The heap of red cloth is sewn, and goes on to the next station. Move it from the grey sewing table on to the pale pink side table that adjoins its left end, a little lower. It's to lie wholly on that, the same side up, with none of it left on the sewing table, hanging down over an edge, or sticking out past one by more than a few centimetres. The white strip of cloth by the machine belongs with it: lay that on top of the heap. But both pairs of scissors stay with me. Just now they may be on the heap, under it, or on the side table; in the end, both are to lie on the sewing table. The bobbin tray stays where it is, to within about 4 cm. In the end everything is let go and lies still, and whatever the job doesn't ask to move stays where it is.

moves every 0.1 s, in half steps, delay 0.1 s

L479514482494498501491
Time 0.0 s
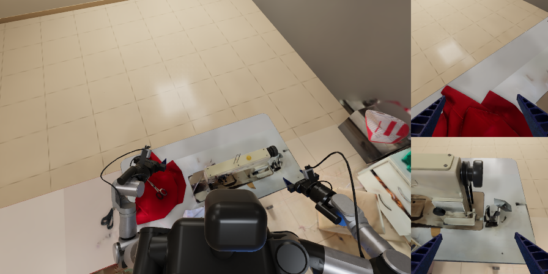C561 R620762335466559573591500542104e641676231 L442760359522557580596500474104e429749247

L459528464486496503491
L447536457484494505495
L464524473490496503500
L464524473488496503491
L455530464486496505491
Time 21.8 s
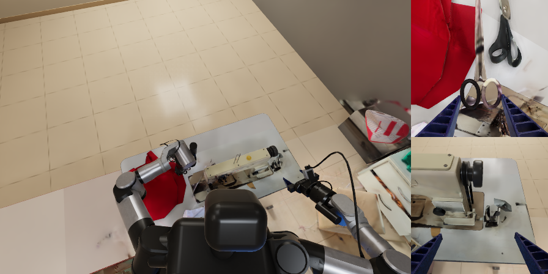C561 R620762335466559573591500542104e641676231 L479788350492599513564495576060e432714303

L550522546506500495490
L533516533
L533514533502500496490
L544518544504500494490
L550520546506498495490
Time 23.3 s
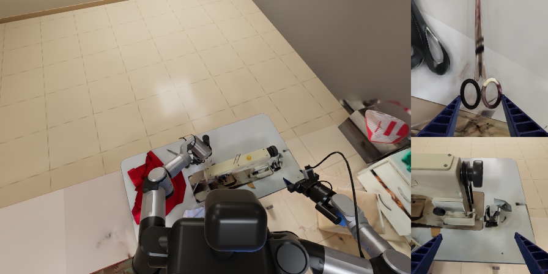C561 R620762335466559573591500542104e641676231 L504804374503597523562480576060e461719309

L504518502
L502514502
L504512500
L504512502
L504512502
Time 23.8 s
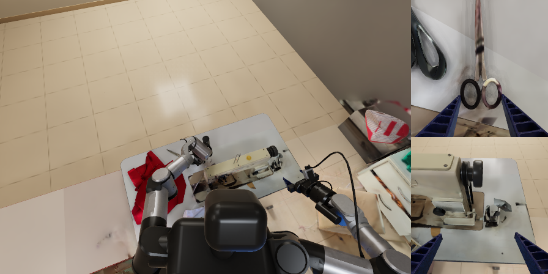C561 R620762335466559573591500542104e641676231 L505809374503597523562480576060e465721308

L502508502
L504504500500500500516
L504500500500500500516
L504498500500500500513
L504498500
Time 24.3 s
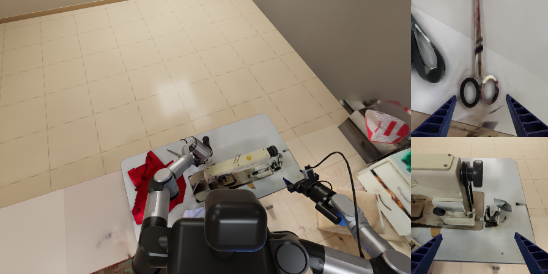C561 R620762335466559573591500542104e641676231 L505811375503597523562480576074e466721308

L504498500
hold
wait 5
L487462487500502500500
L472426476498504500500
L461436469498508500496
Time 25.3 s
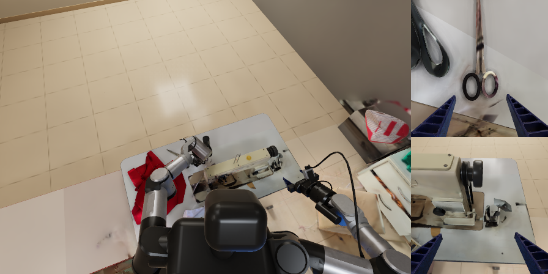C561 R620762335466559573591500542104e641676231 L503805373502597522562481576074e461720308

L463458461496508498500
L454470454496506500500
L468478471
L470478469498504500495
L461470463496506500495
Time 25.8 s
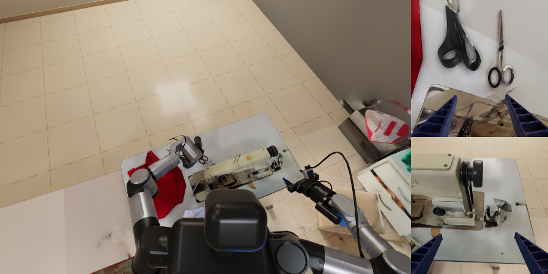C561 R620762335466559573591500542104e641676231 L493795364504598520566483573070e443717306

L449468460496506500500
L470478471e463502481
L471480467496504500500e466504479
L464476455496506500500
L454474454496506500500
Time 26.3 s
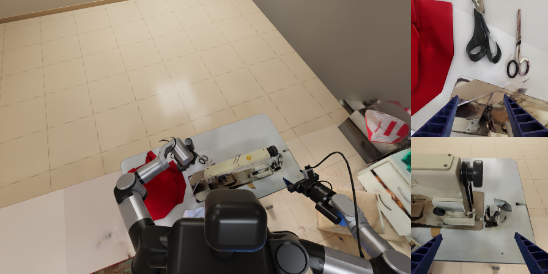C561 R620762335466559573591500542104e641676231 L483788355505599516570485570067e431715301

L465480445496508500493
L467486439496508502493
L475492444494508499500
L483498442494510499500
L489504435492512501500
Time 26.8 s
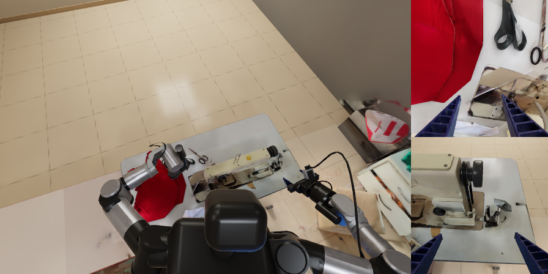C561 R620762335466559573591500542104e641676231 L474784341506599511575488566060e419712294

L491506437492512501500
L497512438494510499493
L504520432492510499493
L506522428492512501500e492520477
L502514456494508501500e495516486
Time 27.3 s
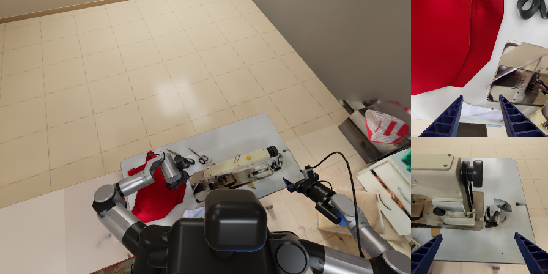C561 R620762335466559573591500542104e641676231 L474787324506600504581493558054e414712288

L508514454494508499500
L509520443494510499500
L508526428492512499500
L504516452496506500500
L506516452494506501492
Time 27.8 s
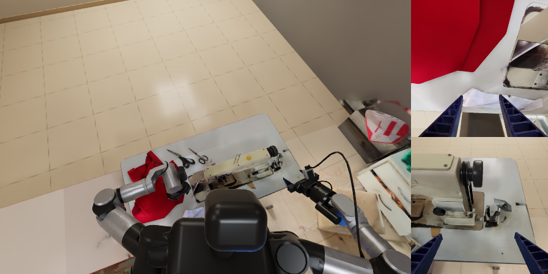C561 R620762335466559573591500542104e641676231 L476792310506600497586496551054e413716284

L509520441494510501492
L510524431492512499500
L506518450494508499500
L505514460496506500500
L507512460496506500500
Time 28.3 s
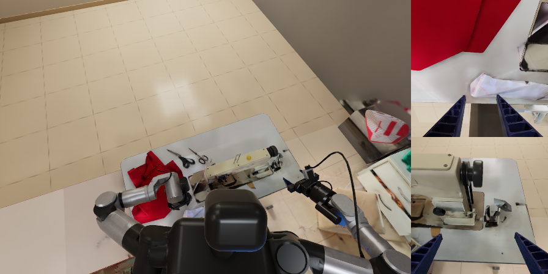C561 R620762335466559573591500542104e641676231 L478796297505600492589499545046e413719282

L507512462494506499500
L505510470496504500500
L502508476498504500500
L502506480
L501504484498502500500
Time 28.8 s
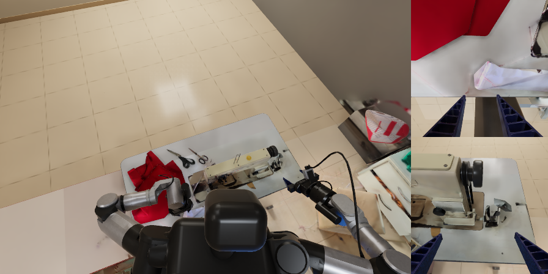C561 R620762335466559573591500542104e641676231 L479799290505599489591500541046e413721280

L501504484
L503504486498502500500
L503504486
L501504486498502502500
L501504490
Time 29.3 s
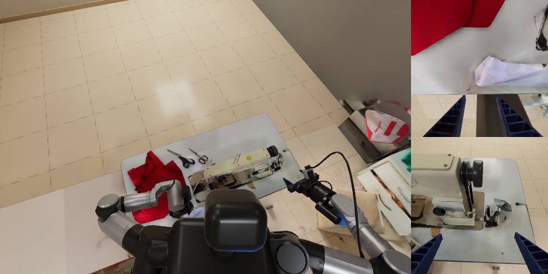C561 R620762335466559573591500542104e641676231 L479800286504599487592501539046e413722280

hold
hold
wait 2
L498520500
L498534500
L501534494
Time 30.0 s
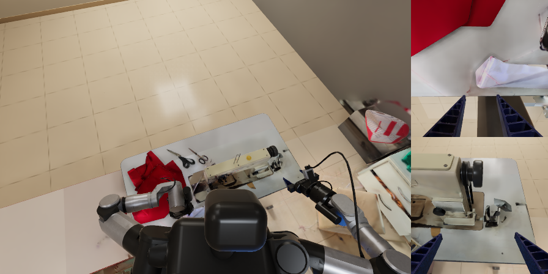C561 R620762335466559573591500542104e641676231 L479803286504599487592501539046e414723279

L500528496500502498500
L500524496
L498520496
L500516496
L500512496
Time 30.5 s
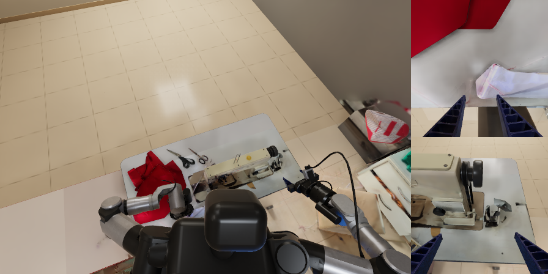C561 R620762335466559573591500542104e641676231 L479809286504599488593501538046e415726278

L502512498
L502514498
L500514498
L500508498
L500502498500500500460
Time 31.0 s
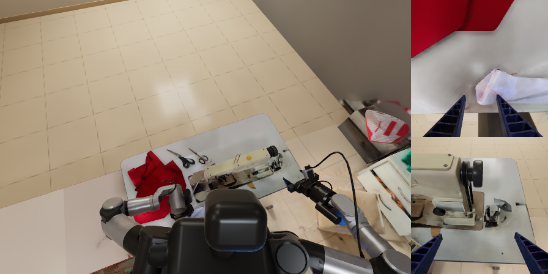C561 R620762335466559573591500542104e641676231 L479812286504599487593501538046e415727277

L500502498500500500460
L498502496498500502470
L500500498500500500490
L500498500500500500492
L500498500500500500492
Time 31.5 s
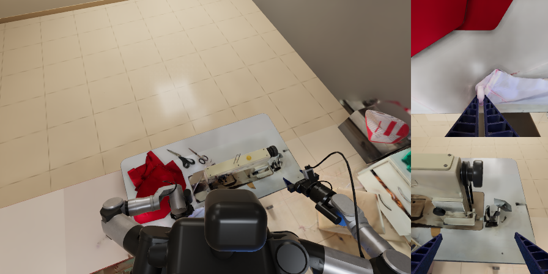C561 R620762335466559573591500542104e641676231 L479812285504599487593501538009e415726277

L500500498500500500492
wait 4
L478464520500506500492
L454428542502514500492
L440422569508526499492
L436430569508536499492
L434436573510536501492
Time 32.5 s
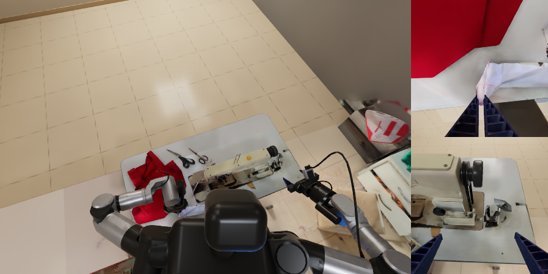C561 R620762335466559573591500542104e641676231 L469799293502599488597500522009e409716279

L432440573510534501492
L436460563508528501492e481460488
L445480558506522499492e489480489
L448490548504520498492
L447498552504518500492
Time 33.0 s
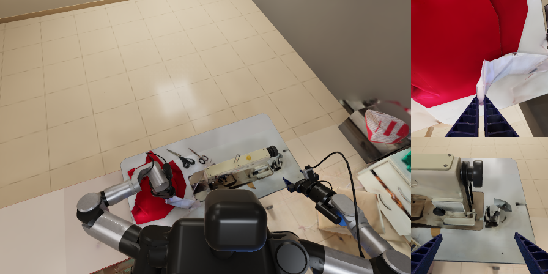C561 R620762335466559573591500542104e641676231 L455789308500600493600499494009e404704278

L448508550504518500492
L449510552504518500492
L463506535502510500492
L467508535504510500492
L456512544504518500492
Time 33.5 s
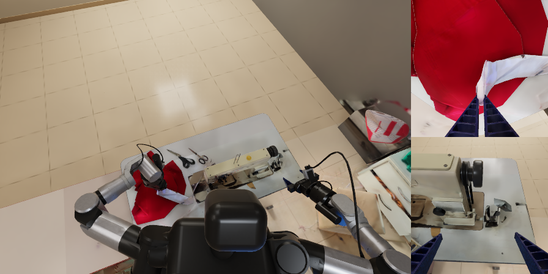C561 R620762335466559573591500542104e641676231 L441790320499600496597500476009e404702277

L448514550504518500492
L467510533502510498492
L469514532502506498492
L460520543502510500492
L452522546502510500492
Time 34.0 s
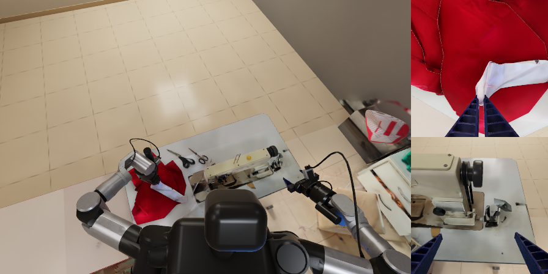C561 R620762335466559573591500542104e641676231 L432793329500600499593500464009e405703279

L465516535502506500492
L472516528502502500492
L476518526
L476518522502502500492e511522507
L480514520e509520507
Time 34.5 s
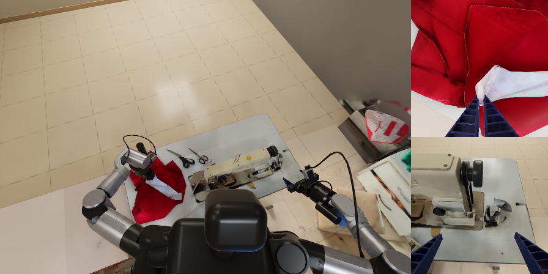C561 R620762335466559573591500542104e641676231 L423798338499600500590501457009e408707282

L485512513
L485508513
L491504513502502500492
L493504511
L493506509
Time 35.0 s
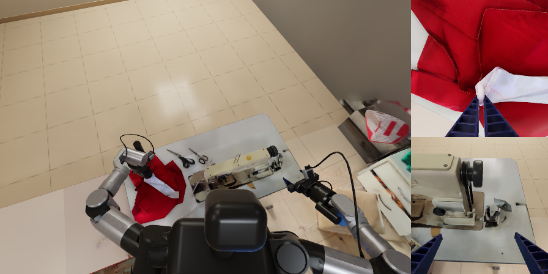C561 R620762335466559573591500542104e641676231 L419801341499600501590501456009e409709283

L491506509
L491506509
L495502508500502500492
L499500506500502500527
L500500502500500500527
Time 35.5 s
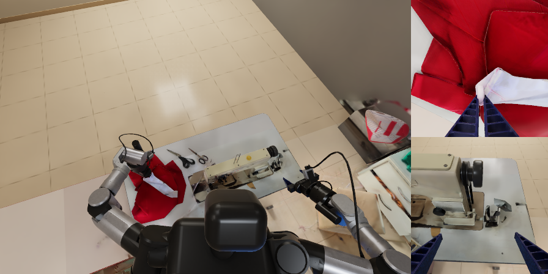C561 R620762335466559573591500542104e641676231 L418802343499600501590501455012e411710285

L500500500500500500519
hold
hold
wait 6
L495462488500498498500
L490426473498494496500
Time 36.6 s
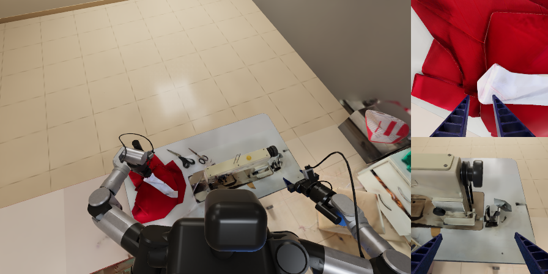C561 R620762335466559573591500542104e641676231 L418801342500600500590501456035e410709284

L479442458499488492500
L479476442497484488500
L480494446497486490500
L482506452497484488500
L484518450495480486500
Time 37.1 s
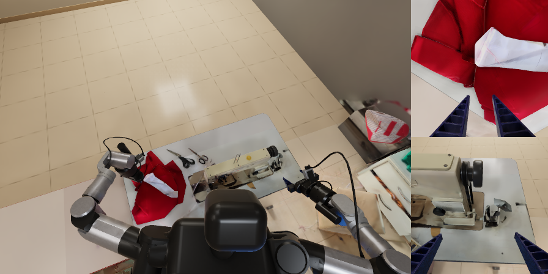C561 R620762335466559573591500542104e641676231 L413791331509600499594491467035e402700274

L478520454495482490500
L483516464497486492500
L486512473499488494500
L490510479499490494500
L491508483499492494500
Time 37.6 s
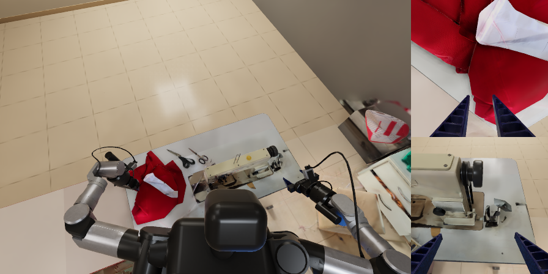C561 R620762335466559573591500542104e641676231 L410796321518598497596482480035e399699267

L491506487500494496500
L491504489500494498500
L493504489
L495504492500496498500
L497504492500496496500
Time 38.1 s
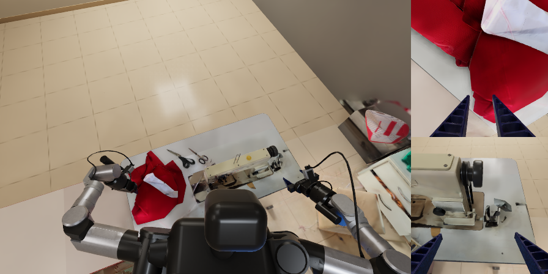C561 R620762335466559573591500542104e641676231 L408797317521598497596478485035e398699265

L495504494500496496500
L494502496
hold
hold
hold
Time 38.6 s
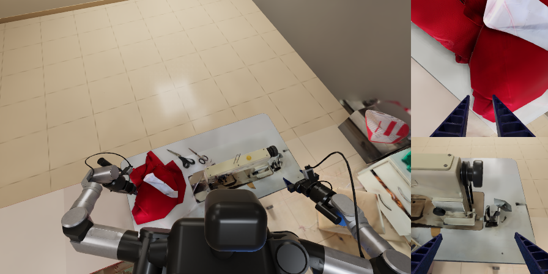C561 R620762335466559573591500542104e641676231 L408798315523597497596476486035e398699264

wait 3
L500520502498500498500
L502536502499500494500
L502536500499498494500
L498518500
L500516500
L502520502
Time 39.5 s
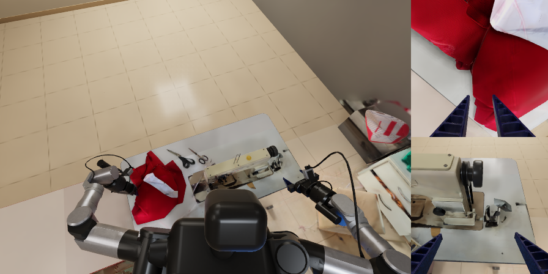C561 R620762335466559573591500542104e641676231 L407804316526596497596473487035e399704265

L502520500498500498500
L500514502
L500514500
L500514500
L500514500
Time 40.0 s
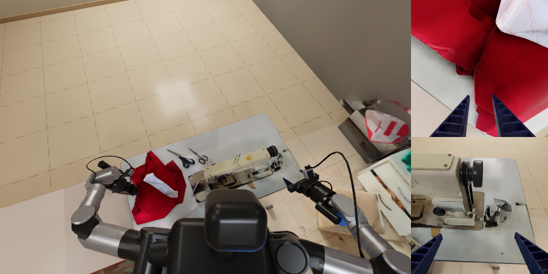C561 R620762335466559573591500542104e641676231 L408808316528596496595472487035e401708267

L500512500
L502508500
L502504500500500498466
L500502500500500498466
L502502500500500500480
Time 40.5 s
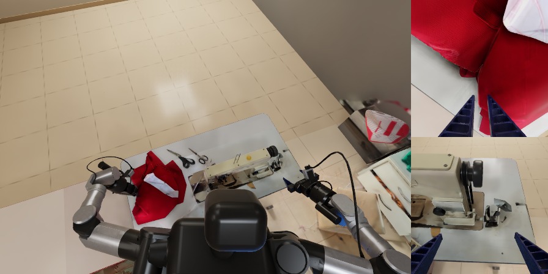C561 R620762335466559573591500542104e641676231 L407810316528596497595472487011e401709267

L504502500
hold
hold
hold
hold
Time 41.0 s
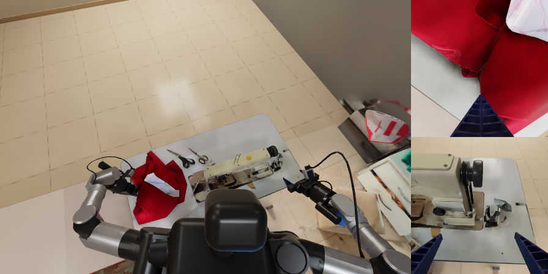C561 R620762335466559573591500542104e641676231 L407810316528596497595472487000e401709266

hold
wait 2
L501468484500494500515
L501434468502488502515
L493440465503478506521
L501466466504468504511
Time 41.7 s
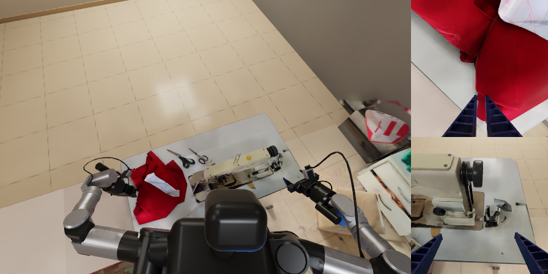C561 R620762335466559573591500542104e641676231 L407803313527596499596473492014e398702262

L501480460504466504514
L498484458505466506510
L500494450503466506510
L500500448501472506505
L502504456500480504500
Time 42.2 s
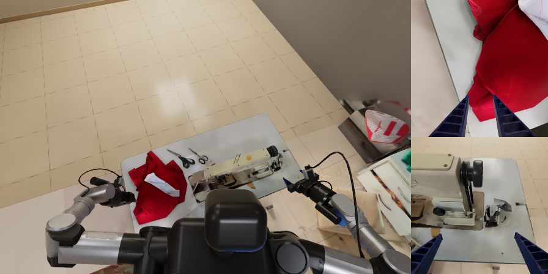C561 R620762335466559573591500542104e641676231 L407798303520597513594477525037e396680254

L501504464500484502500
L498504472500486502500
L498506476500488504500
L500504482500492502500
L499502484500494502500
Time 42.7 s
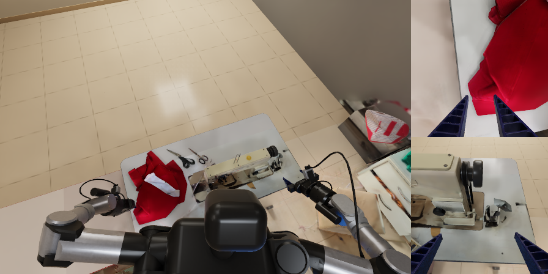C561 R620762335466559573591500542104e641676231 L408799296515597517590479538038e398673254

L495502488502494502500
L497502486500494502500
L497502486500494502500
L499500490500496502500
L497500492
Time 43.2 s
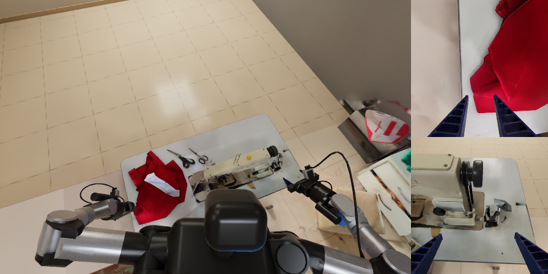C561 R620762335466559573591500542104e641676231 L408800293513597519588480543038e398671255

hold
hold
hold
hold
hold
hold
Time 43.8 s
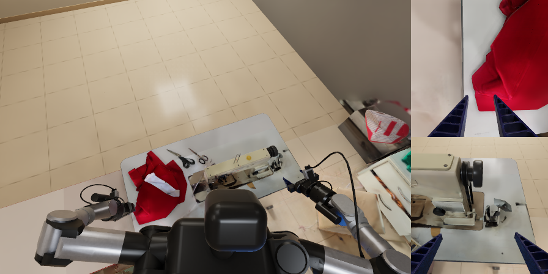C561 R620762335466559573591500542104e641676231 L407800292513598518588480544038e398671255

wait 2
L500518500
L500534500
L502534498
L500526502
L500522504
L500518502
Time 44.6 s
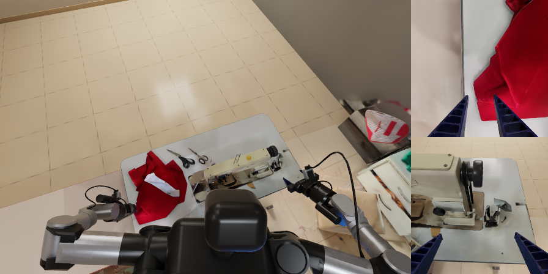C561 R620762335466559573591500542104e641676231 L407807292513598518588481544038e396678252

L500514500
L498512500
L498512500
L500514500
L500512500
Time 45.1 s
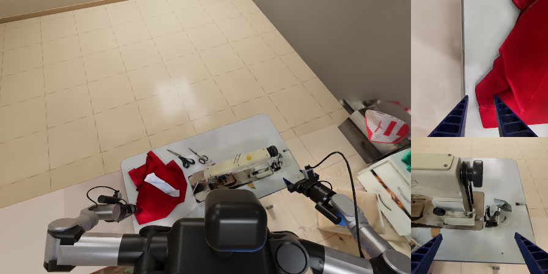C561 R620762335466559573591500542104e641676231 L407811292513598518588481544038e396683250

L500506500500498498462
L500502500500500500462
L498502498500500500478
L502502498500500500491
L500502500500498500491
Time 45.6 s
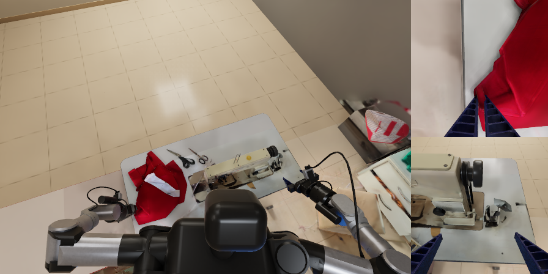C561 R620762335466559573591500542104e641676231 L407812292513597518588480544010e395684250

L502500500500500498491
hold
hold
hold
hold
